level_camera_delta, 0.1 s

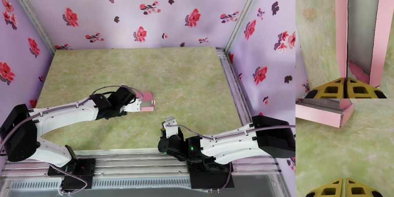R 74 783 339, -31 51 80, 93 -1 36, 0. L -126 719 449, 5 75 66, 1 66 -75, 1. Camera 848, -1 84 54, 100 1 0

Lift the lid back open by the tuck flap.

L509489498500506494499
